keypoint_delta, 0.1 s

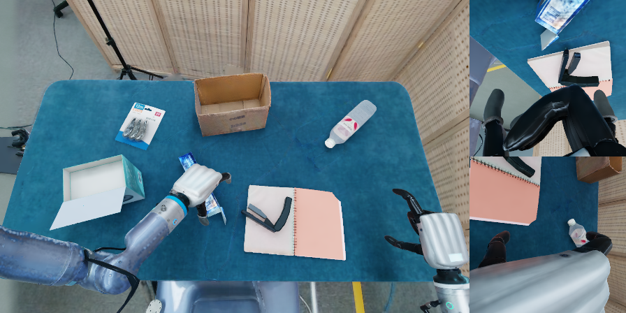R 364 603 104, -38 74 55, 0 -60 80, 105, tips 10 68 137, 5 159 139, -8 82 87, -26 81 81, -40 82 67. L -46 662 150, 49 81 -32, 46 7 88, 103, tips 20 70 131, 30 164 132, 33 87 88, 41 86 64, 54 82 51. Camera 821, 0 93 38, 100 0 0

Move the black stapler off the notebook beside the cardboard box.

L527515498499502499497503500
